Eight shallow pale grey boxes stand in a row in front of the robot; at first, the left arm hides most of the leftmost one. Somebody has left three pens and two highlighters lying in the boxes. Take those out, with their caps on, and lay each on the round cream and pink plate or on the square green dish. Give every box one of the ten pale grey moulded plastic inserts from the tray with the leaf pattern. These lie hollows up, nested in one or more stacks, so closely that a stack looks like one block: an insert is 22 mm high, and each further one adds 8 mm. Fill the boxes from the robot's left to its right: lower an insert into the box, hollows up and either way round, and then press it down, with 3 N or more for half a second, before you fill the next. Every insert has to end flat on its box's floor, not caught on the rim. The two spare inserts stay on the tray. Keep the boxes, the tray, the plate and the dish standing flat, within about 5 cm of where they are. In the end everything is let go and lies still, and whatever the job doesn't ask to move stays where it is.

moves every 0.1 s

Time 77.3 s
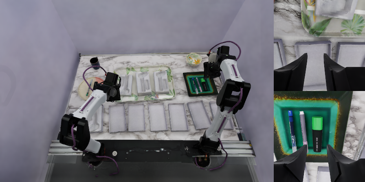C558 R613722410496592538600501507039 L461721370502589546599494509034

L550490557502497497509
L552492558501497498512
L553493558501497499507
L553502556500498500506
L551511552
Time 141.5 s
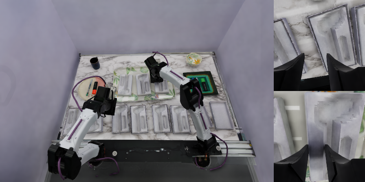C558 R527736412508588546599489503032 L452720346510588546598500479045

R499482502503500502492
R498463503506500503490
R499457502505500503490
R500452502505500503490
R502447499504500503490
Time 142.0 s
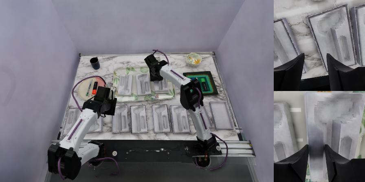C558 R526731413507587549600491503032 L452720346510588546598500479045

R504447495503500502490
R509450481499498502490
R514453468496496502490
R526453454497495503490
R534454446499493505490
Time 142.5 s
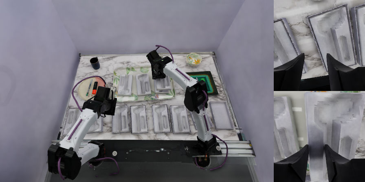C558 R530719406506588547600491505032 L452720346510588546598500479045

R546466436500493505490
R550474437503492506490
R550484436503491506490
R547490437503489507490
R540497436502486512490
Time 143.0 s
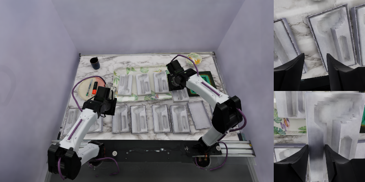C558 R551712382501588547599494509032 L452720346510588546598500479045

R536504434501484516490
R542500438506486522490
R546494444511489527490
R541504455512492524490
R530516463510493519490
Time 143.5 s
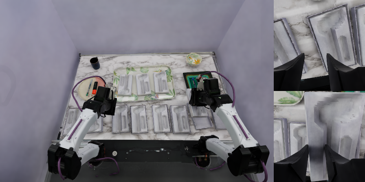C558 R576712358483582555599514510032 L452720346510588546598500479045

R511529473505490512490
R501533479501489508490
R494521489501490506490
R491509496502491504490
R490499501504492504490
